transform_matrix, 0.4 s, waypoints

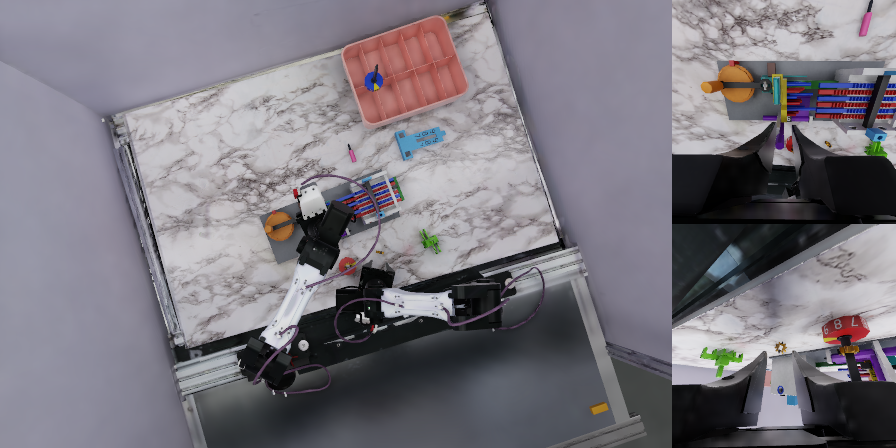R 149 -48 37, 22 -14 -96, 47 88 -2, 37. L 303 74 143, 50 4 -87, 10 -99 1, 22. Camera 228 49 1462, 5 -1 -100, -29 -96 0
right matrix: -0.856 0.467 0.221 0.149 0.446 0.884 -0.143 -0.048 -0.262 -0.024 -0.965 0.037; gripper: 0.037
left matrix: 0.863 0.100 0.495 0.303 0.090 -0.995 0.045 0.074 0.497 0.006 -0.867 0.143; gripper: 0.022

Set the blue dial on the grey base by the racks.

right matrix: -0.856 0.468 0.220 0.149 0.450 0.884 -0.130 -0.047 -0.255 -0.013 -0.967 0.042
left matrix: 0.863 0.100 0.494 0.303 0.090 -0.995 0.045 0.074 0.496 0.005 -0.868 0.143
